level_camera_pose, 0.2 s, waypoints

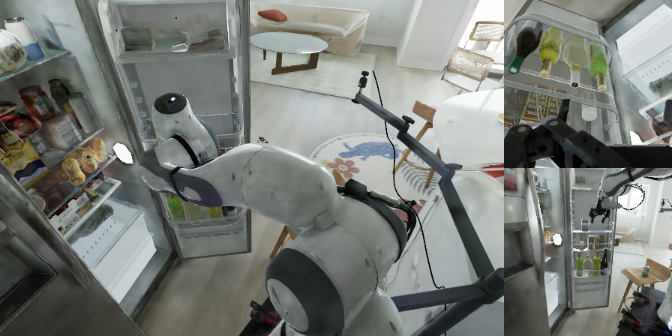R -237 595 648, -18 92 35, -90 0 -44, 88. Camera 1778, 0 67 75, 100 0 0
R441649412482592535410500456088

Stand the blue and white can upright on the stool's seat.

R431639435483583553406502466088
